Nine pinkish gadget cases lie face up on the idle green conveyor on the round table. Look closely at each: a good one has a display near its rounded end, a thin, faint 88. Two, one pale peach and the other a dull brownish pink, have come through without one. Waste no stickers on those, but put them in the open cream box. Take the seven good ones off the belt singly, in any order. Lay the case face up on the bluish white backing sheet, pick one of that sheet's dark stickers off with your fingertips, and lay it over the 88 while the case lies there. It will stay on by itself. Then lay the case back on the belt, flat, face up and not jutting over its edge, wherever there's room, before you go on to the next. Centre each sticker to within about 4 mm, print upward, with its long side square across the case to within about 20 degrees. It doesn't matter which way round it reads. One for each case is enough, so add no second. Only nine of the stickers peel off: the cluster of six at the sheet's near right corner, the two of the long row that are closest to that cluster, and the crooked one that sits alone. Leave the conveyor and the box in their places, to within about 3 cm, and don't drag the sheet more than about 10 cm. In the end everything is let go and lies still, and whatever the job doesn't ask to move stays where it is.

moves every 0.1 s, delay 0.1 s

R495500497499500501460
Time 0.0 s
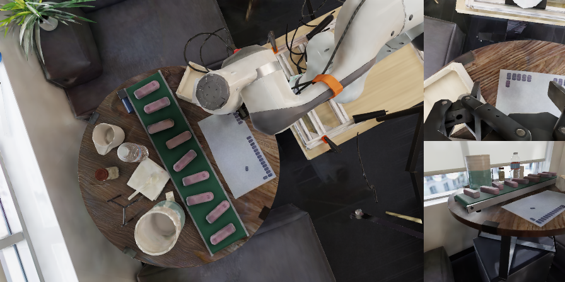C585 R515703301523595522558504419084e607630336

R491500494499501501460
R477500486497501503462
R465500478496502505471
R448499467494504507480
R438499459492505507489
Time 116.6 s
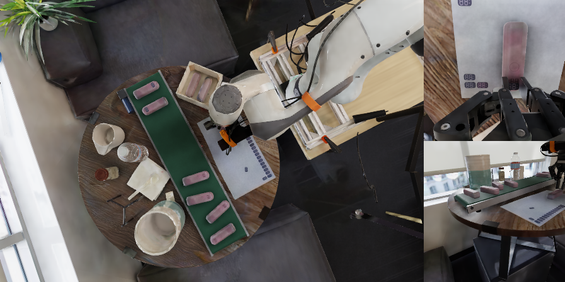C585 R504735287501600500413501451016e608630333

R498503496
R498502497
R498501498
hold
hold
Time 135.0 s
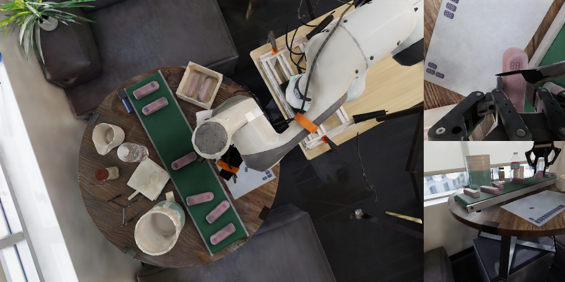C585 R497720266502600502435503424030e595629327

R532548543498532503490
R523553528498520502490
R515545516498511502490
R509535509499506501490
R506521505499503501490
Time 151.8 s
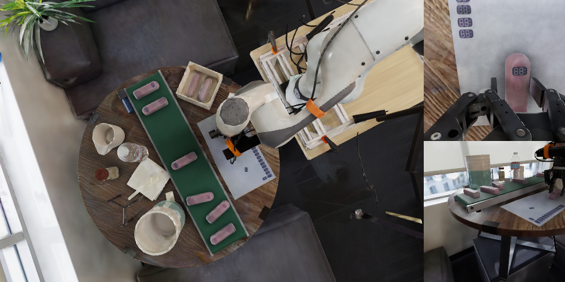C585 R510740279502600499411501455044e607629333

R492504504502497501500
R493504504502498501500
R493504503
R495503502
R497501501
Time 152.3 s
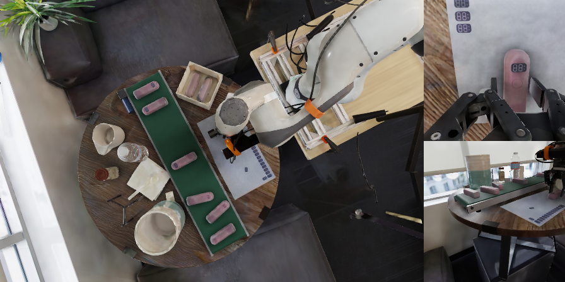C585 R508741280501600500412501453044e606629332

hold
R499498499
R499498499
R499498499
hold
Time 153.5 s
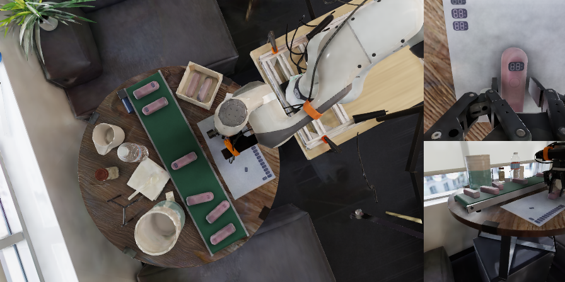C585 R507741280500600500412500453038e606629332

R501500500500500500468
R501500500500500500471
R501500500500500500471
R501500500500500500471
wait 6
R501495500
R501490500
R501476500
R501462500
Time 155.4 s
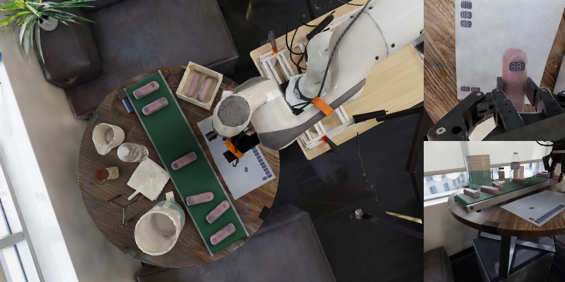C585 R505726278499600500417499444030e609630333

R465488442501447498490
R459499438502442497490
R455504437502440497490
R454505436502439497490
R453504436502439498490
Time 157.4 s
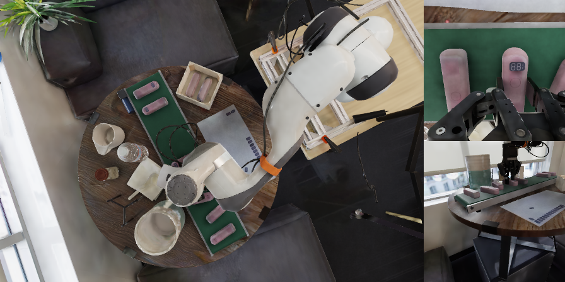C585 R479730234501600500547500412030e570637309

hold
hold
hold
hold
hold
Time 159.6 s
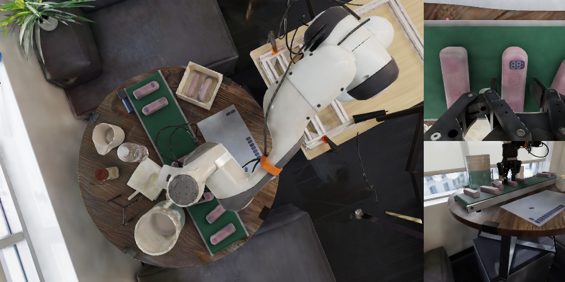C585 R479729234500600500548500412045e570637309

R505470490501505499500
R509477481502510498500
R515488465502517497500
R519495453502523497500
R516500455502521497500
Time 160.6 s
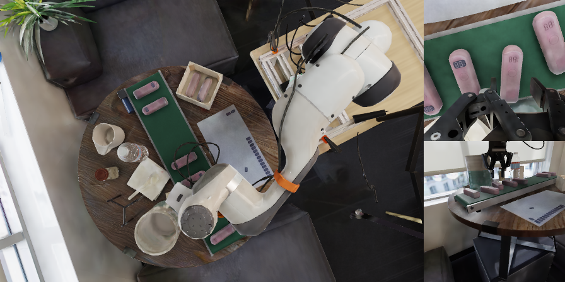C585 R485721218498600498526499403045e570638305

R499500498502504498500
R499500498502503498500
R499500498502502498500
R499500497
R499500498
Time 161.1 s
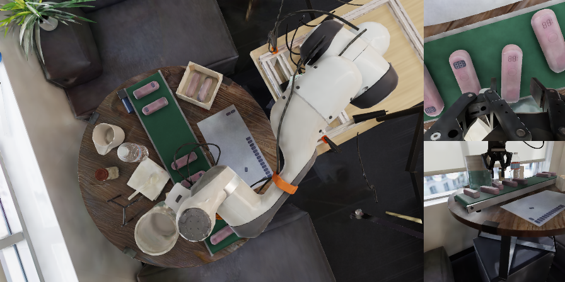C585 R485720218500600500523500403045e569639304

hold
hold
hold
hold
hold
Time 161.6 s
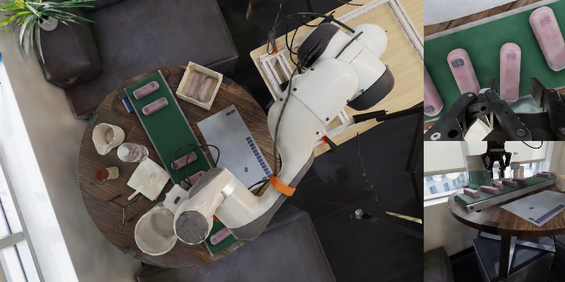C585 R485721217500600501522500402045e568640303

hold
R501504500
R501508500
R501519500
R501531500
R500533500
R499530499
R498520499
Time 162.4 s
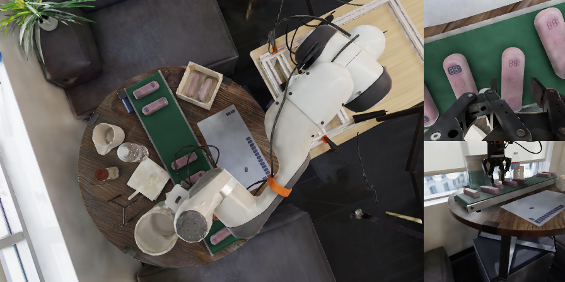C585 R486727217502600502523502403045e567640302

R498510499498500502500
R498504499498500502500
R498502498498500502500
R498502498498500502500
R498502498498500502500
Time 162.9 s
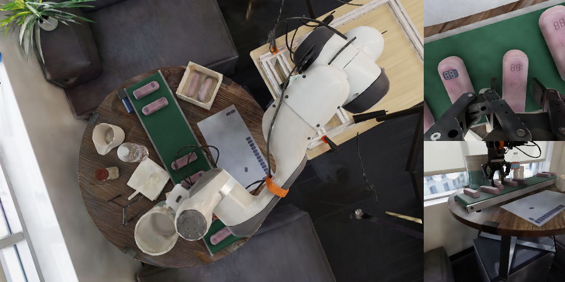C585 R486730217502600502523502403044e566641301

R499502499
R500502501
R501501502
R501499502
R501498502
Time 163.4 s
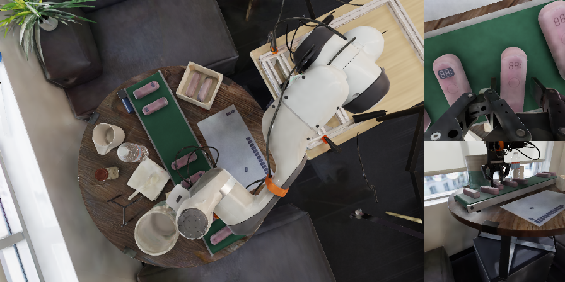C585 R485731216501600501523501403044e566641301

R501498502
R501498502
R500499501
hold
hold
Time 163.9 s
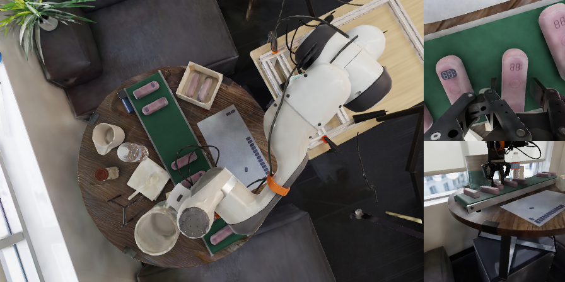C585 R485731217501600501523500403044e567640302

hold
R499501500500500500460
R499501500500500500460
R500501499500500500460
R500500499500499500467
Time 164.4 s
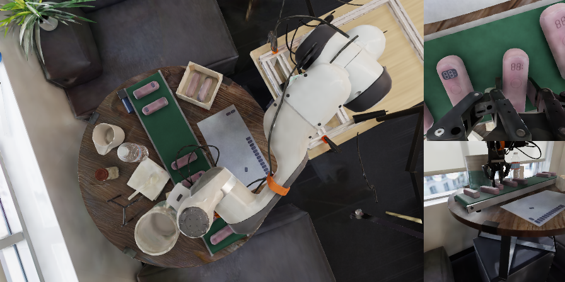C585 R485731217501600501523501403031e567640302

R500495499500499500471
R500490499500499500471
R500478499500500500471
R501465500
R507464509500507500490
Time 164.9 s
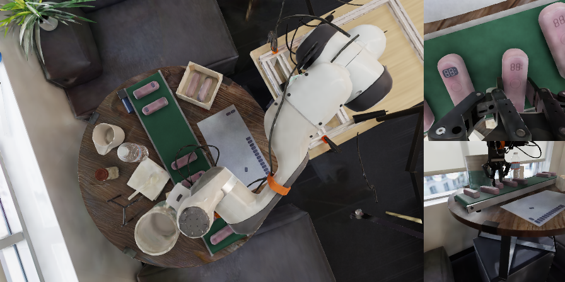C585 R485730217500600500523500403030e567640302

R513467518501513499490
R524478534501525498490
R534488548501534497490
R544495562500543497490
R552497569499549497490
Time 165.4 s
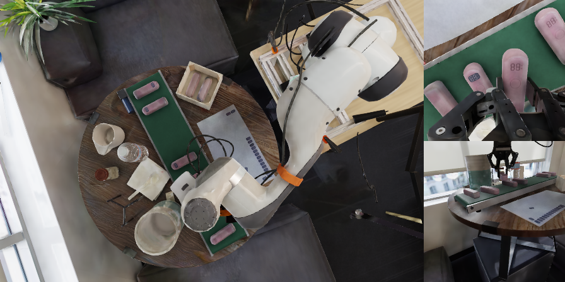C585 R488720226498600501497501400030e575635309

R555498572498553498490
R556498573497554500490
R554507570497553500490
R552515566497551500490
R544528554496543500490
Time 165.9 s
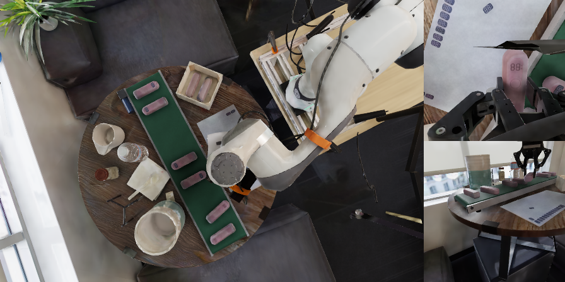C585 R504720252500600503437503423030e593629325

R536538542496535501490
R525543525497523500490
R517544513497515500490
R510535503497508500490
R505525497497505499490
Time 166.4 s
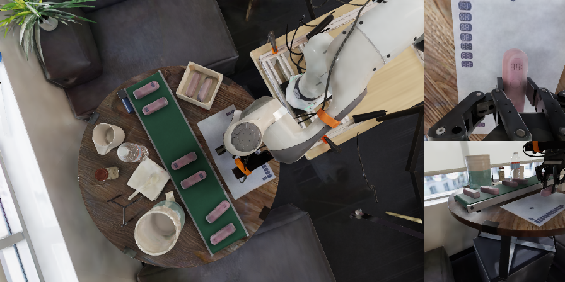C585 R514735267500600502414501449030e605629334

R502513494498503499490
R500506493498503499490
R499501492498503499490
R499499492498502499490
R500499492
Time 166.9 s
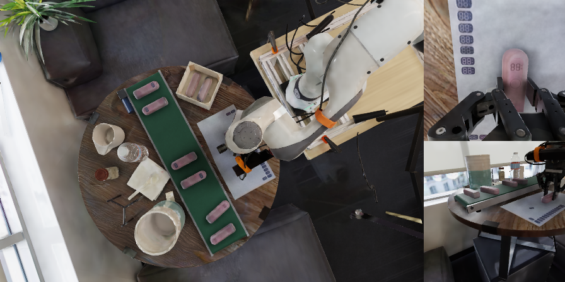C585 R515741268499600502413500451030e605629333

R500499492
R500499492
R499499494
R498499495
R498498497
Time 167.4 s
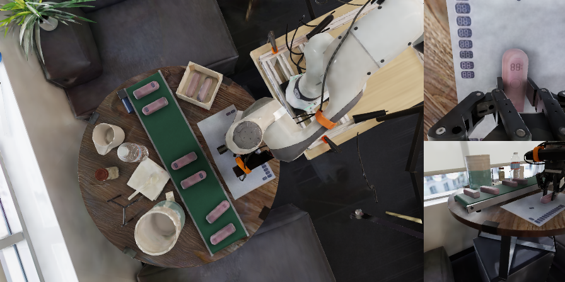C585 R516741266500600500412500452030e605629333

R498498498
R498499499
R499499499
hold
hold
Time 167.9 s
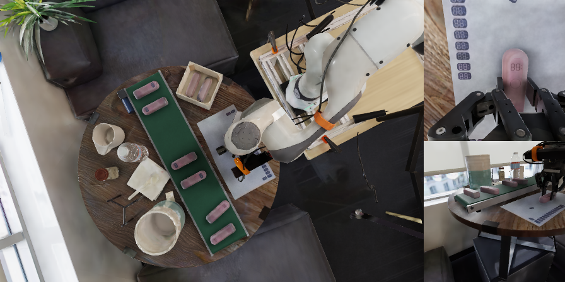C585 R515741266500600500412500452030e604629332

hold
R502499501
R502500501
R502500501
R502500501
R502500502
R502500502
R502500502
R502500502
R501499501
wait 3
R500499501500500500515
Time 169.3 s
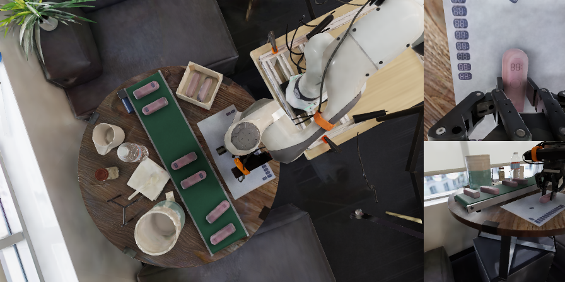C585 R515741266501600500412501452030e604629332

R500499501500500500515
R500499501500500500515
R500499500500500500509
hold
hold
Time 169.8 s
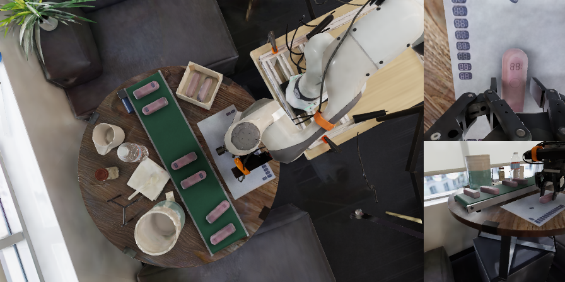C585 R515741266501600500412501452045e604629332

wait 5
R500495500
R500490500
R500479500
R500470500
R505472503
R511478506
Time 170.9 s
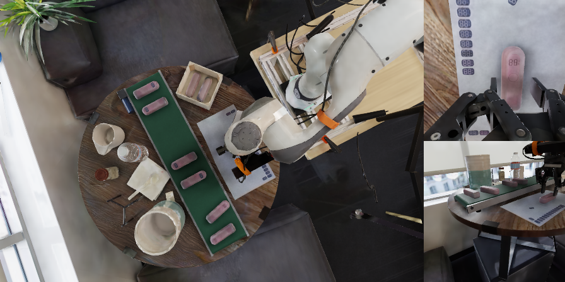C585 R515735266501600501412501452045e606630333

R525488512
R537496517
R541506518
R540513518
R529524513
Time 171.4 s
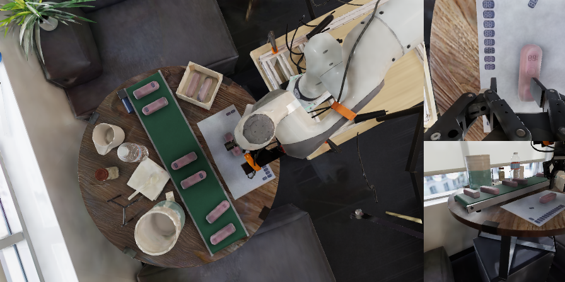C585 R524730270502600501412502452045e614631338

R519533508
R509532502
R503529498498500503500
R500520495498500503500
R498513494498500502500
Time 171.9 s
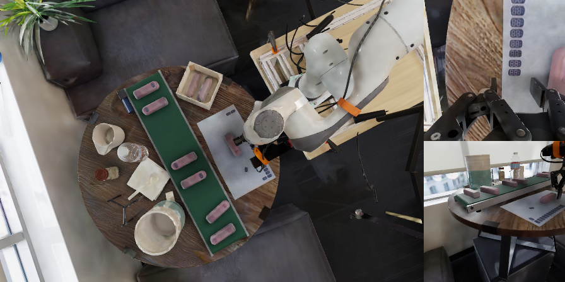C585 R530739274502600502412503452045e619633342

R498508493
R497506493
R497506493
R497506493
R498506495
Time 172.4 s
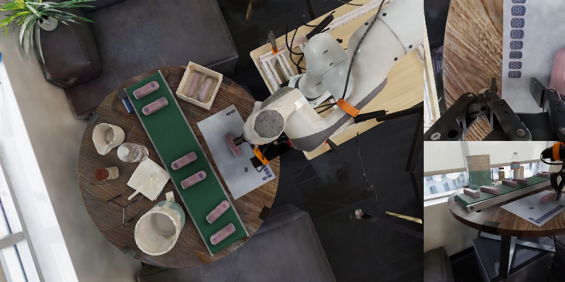C585 R530740274502600501412502452045e619633341

R500505497
R500503498
hold
hold
hold
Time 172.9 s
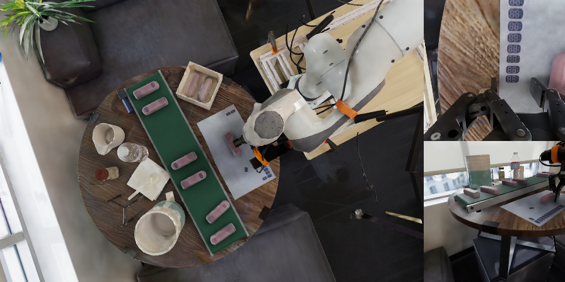C585 R530742273501600500413501452045e618632341

hold
R501499501500500501484
R501500501500500501484
R501502501500500501486
R501504501500500500495
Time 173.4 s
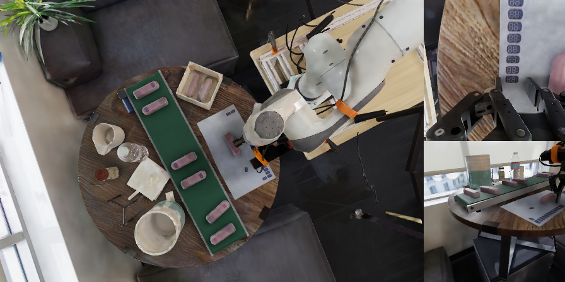C585 R530742272501600500413500451031e618632341

R501505501
R501505501
R501504501
R500503500
R500502500
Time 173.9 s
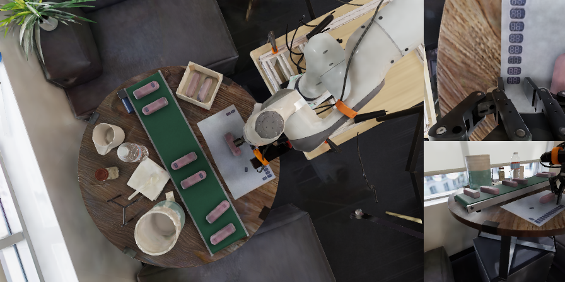C585 R530743273500600500413500451028e618632341

R500502500
R500502500
R500502500
R500502500
R500502500
R500502500500500500472
R500502500500500500472
R500502500500500500474
R501503501500500500483
R501503501500500500484
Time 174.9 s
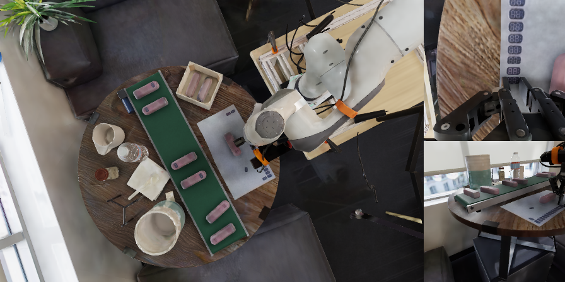C585 R530742273500600500413500451016e618632341

R501503501500500500484
R501503501500500500484
R501503501
R501503501
R501503501
R501503501
R501503501
R501503501
R501497501
R501491501
R500476500
R500461500
R492457493
R485459486
R476471478
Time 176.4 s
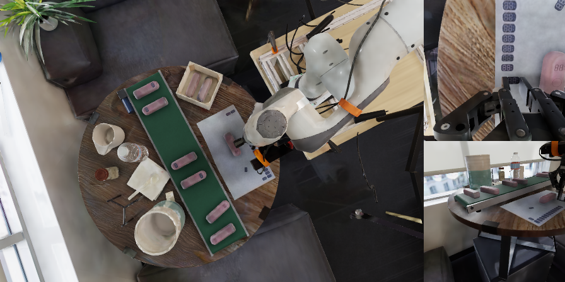C585 R528736271498600498413498451016e619632341

R468483471502501497490
R471493474503501496490
R475500480504501496490
R482506489504501497490
R488508496503501498490
